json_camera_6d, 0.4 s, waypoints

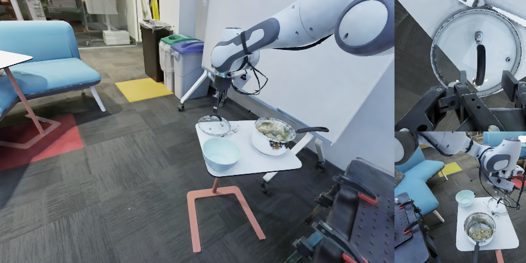R 97 -109 922, -10 80 59, -45 50 -74, 44. Camera 561, 10 -79 -60
{"arm": {"position": [0.097, -0.109, 0.922], "rotation": [0.886, 0.343, -0.311, -0.452, 0.496, -0.741], "gripper": 0.044}}

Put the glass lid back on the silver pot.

{"arm": {"position": [0.093, -0.075, 0.947], "rotation": [0.891, 0.337, -0.304, -0.444, 0.503, -0.742], "gripper": 0.044}}
